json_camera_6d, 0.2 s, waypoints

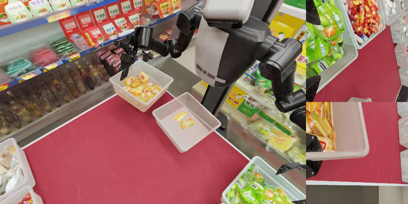R -211 -151 1052, -35 92 17, -79 -39 48, 5. L 511 344 640, -80 46 38, -18 -79 59, 92. Camera 928, 0 -61 -79
{"right": {"position": [-0.211, -0.151, 1.052], "rotation": [-0.509, -0.036, -0.860, -0.785, -0.391, 0.480], "gripper": 0.005}, "left": {"position": [0.511, 0.344, 0.640], "rotation": [-0.568, -0.408, -0.715, -0.177, -0.788, 0.590], "gripper": 0.092}}

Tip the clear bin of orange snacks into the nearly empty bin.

{"right": {"position": [-0.210, -0.160, 1.029], "rotation": [-0.464, -0.049, -0.884, -0.803, -0.397, 0.444], "gripper": 0.000}, "left": {"position": [0.511, 0.344, 0.640], "rotation": [-0.568, -0.408, -0.715, -0.177, -0.788, 0.590], "gripper": 0.092}}
